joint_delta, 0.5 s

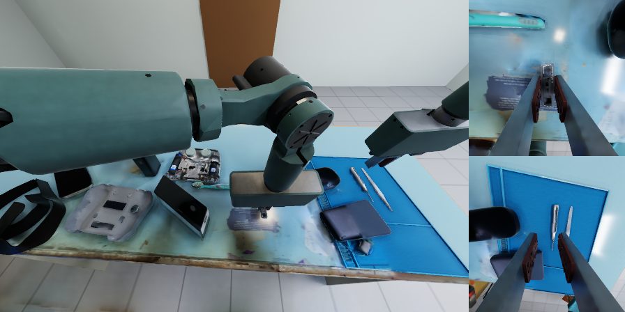R joints 94 80 93 82 -10 48 -5, 705 -332 100, 14 2 -99, 12 -99 -1, 21. L joints -76 119 31 -49 47 -75 112, 628 -62 28, 14 1 -99, 3 -100 0, 13. Base. Camera 466 0 403, 65 2 -76, 1 -100 -2

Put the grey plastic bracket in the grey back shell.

R455546622481487480367499 L418404448397494471510487 B500500498
